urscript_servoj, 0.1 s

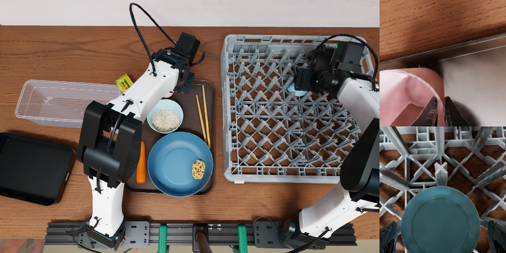R joints -13 112 76 -21 -6 -9, 475 -352 92, 56 -3 -83, -6 -100 0, 75. L joints -25 124 99 -46 -12 -6, 467 82 81, 37 7 -93, -26 -95 -18, 6. Camera 63 34 792, 33 0 -94, 0 -100 0
servoj([-0.2183, 1.9540, 1.3347, -0.3701, -0.1098, -0.1590]) # right
rq_move(59) # right
servoj([-0.4314, 2.1655, 1.7201, -0.8105, -0.2064, -0.1082]) # left
rq_move(240) # left

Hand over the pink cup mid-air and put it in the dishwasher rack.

servoj([-0.2193, 1.8670, 1.4525, -0.5269, -0.1493, -0.1329]) # right
rq_move(62) # right
servoj([-0.4215, 2.0960, 1.8639, -0.9778, -0.1786, -0.1218]) # left
rq_move(255) # left
